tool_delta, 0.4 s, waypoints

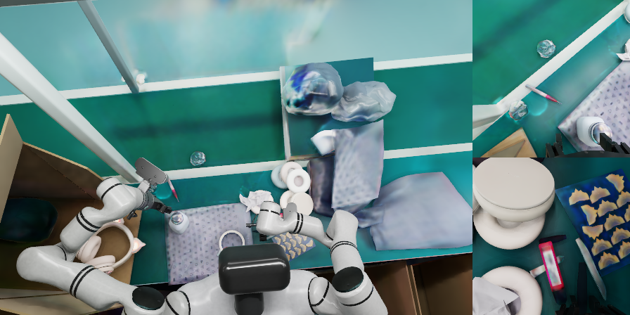R 83 1258 161, 0 100 0, 3 0 -100, 23. L -255 1070 224, 10 98 14, 82 0 -57, 60. Camera 1272, -1 94 34, 100 1 0

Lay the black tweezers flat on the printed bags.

R500501504500500500499 L500500500
